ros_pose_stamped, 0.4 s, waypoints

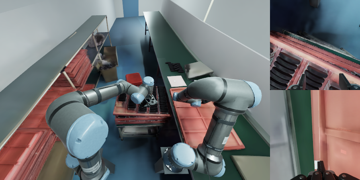R 479 -780 72, 2 -80 -60, 5 60 -80, 1. L 377 -132 128, 0 0 -100, -39 92 0, 59. Camera -110 -53 902, 66 2 -75, -1 -100 -3
right_pose: {position: {x: 0.4790, y: -0.7796, z: 0.0718}, orientation: {x: 0.019, y: 0.894, z: -0.448, w: 0.019}}
right_gripper: {position: 0.0007}
left_pose: {position: {x: 0.3772, y: -0.1316, z: 0.1275}, orientation: {x: 0.199, y: -0.980, z: 0.000, w: 0.002}}
left_gripper: {position: 0.0591}

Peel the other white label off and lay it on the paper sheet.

right_pose: {position: {x: 0.6207, y: -0.6930, z: 0.0877}, orientation: {x: 0.023, y: 0.944, z: -0.328, w: 0.008}}
right_gripper: {position: 0.0000}
left_pose: {position: {x: 0.3772, y: -0.1315, z: 0.1276}, orientation: {x: 0.199, y: -0.980, z: 0.000, w: 0.002}}
left_gripper: {position: 0.0597}
